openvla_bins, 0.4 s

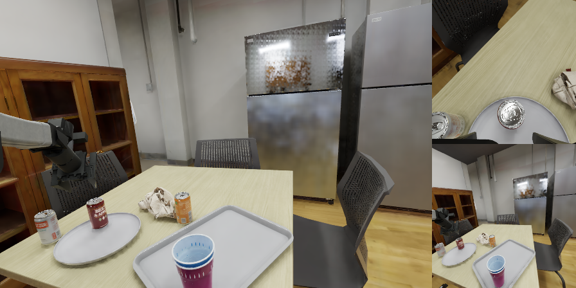R -453 148 720, -12 52 84, 96 -14 23, 74. Camera 452, -8 -97 -23

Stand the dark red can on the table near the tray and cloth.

128 128 127 128 128 128 255
